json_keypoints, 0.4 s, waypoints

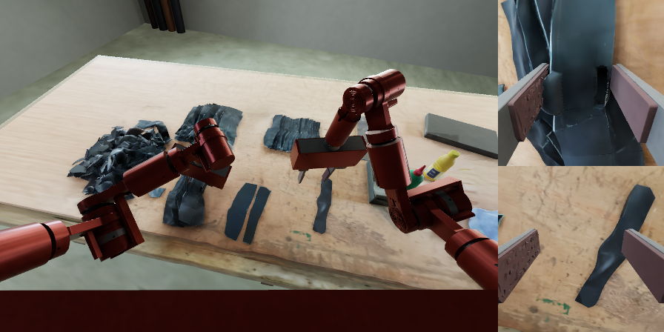R 488 -193 96, 15 0 -99, 7 -100 1, 68. L 505 167 26, 16 27 -95, -25 -92 -30, 47. Base. Head 0 52. Camera 113 -2 616, 63 0 -78, 0 -100 0
{"right": {"points": [469.8, -193.6, 214.6, 484.7, -149.4, 95.6, 491.0, -236.8, 96.3]}, "left": {"points": [485.9, 134.6, 140.3, 496.4, 136.4, 16.2, 513.0, 198.1, 36.6]}, "base": [0.0, 0.0, 0.000], "head": [0.000, 0.901]}

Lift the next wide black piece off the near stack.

{"right": {"points": [469.3, -190.5, 216.1, 484.0, -146.0, 97.2, 490.6, -233.7, 97.7]}, "left": {"points": [485.9, 133.6, 145.3, 496.9, 139.9, 22.6, 510.7, 192.4, 39.8]}, "head": [0.000, 0.899]}
